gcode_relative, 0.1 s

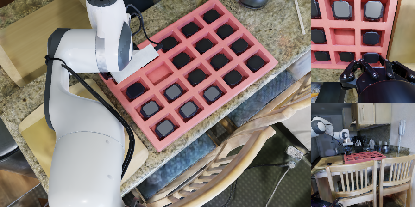R 717 71 46, -3 0 -100, -61 79 2, 61. Camera 308 -38 848, 35 0 -94, 0 -100 0

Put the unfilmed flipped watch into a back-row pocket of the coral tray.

G91 G1 X-0.1 Y0.0 Z-0.6 A0.0 B-0.1 C0.2 S50.1
